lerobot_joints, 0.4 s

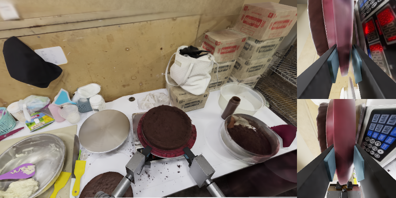R joints 92 -82 32 66 57 39 -133, 402 -183 140, 90 44 -4, -3 -3 -100, 25. L joints -88 -99 147 -44 145 45 -57, 412 9 138, 84 -54 -6, -4 4 -100, 19. Torso joints 166. Base. Camera 73 3 837, 72 0 -70, 0 -100 -1
{"right_j1.pos": 91.9, "right_j2.pos": -81.9, "right_j3.pos": 32.1, "right_j4.pos": 65.8, "right_j5.pos": 56.9, "right_j6.pos": 38.8, "right_j7.pos": -132.7, "right_grip.pos": 31, "left_j1.pos": -88.0, "left_j2.pos": -99.1, "left_j3.pos": 146.5, "left_j4.pos": -44.0, "left_j5.pos": 144.7, "left_j6.pos": 44.7, "left_j7.pos": -56.8, "left_grip.pos": 24, "t1.pos": 165.5, "forward.pos": 0.0, "left.pos": 0.0, "turn_left.pos": 0.0}

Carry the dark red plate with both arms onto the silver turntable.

{"right_j1.pos": 89.9, "right_j2.pos": -81.4, "right_j3.pos": 35.8, "right_j4.pos": 72.5, "right_j5.pos": 58.6, "right_j6.pos": 33.6, "right_j7.pos": -137.7, "right_grip.pos": 17, "left_j1.pos": -86.0, "left_j2.pos": -97.5, "left_j3.pos": 146.1, "left_j4.pos": -52.2, "left_j5.pos": 142.1, "left_j6.pos": 40.1, "left_j7.pos": -51.8, "left_grip.pos": 8, "t1.pos": 165.5, "forward.pos": -0.1, "left.pos": 0.0, "turn_left.pos": 0.0}
